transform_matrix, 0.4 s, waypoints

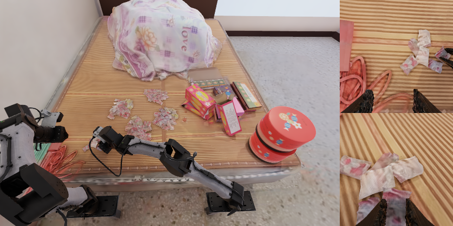R 308 338 35, 38 74 -56, 89 -46 0, 21. L 259 458 182, 42 1 -91, 3 -100 0, 39. Camera -102 -9 801, 62 -4 -78, -3 -100 2
right matrix: 0.262 0.887 0.381 0.308 0.495 -0.462 0.736 0.338 0.829 -0.004 -0.560 0.035; gripper: 0.021
left matrix: 0.908 0.032 0.417 0.259 0.031 -0.999 0.009 0.458 0.417 0.005 -0.909 0.182; gripper: 0.039

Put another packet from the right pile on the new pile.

right matrix: 0.226 0.906 0.358 0.302 0.493 -0.423 0.760 0.348 0.840 0.005 -0.542 0.025; gripper: 0.039
left matrix: 0.909 0.032 0.417 0.259 0.031 -0.999 0.009 0.458 0.417 0.005 -0.909 0.182
